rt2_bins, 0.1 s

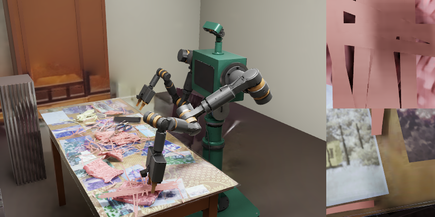R 352 -429 50, 54 -2 -84, -1 -100 2, 72. L 576 528 48, 18 -1 -98, -10 -99 0, 57. Camera 942 1679 832, -32 -88 -34, -94 34 0

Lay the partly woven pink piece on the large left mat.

0 128 128 128 128 128 128 0 128 128 127 128 128 128 63
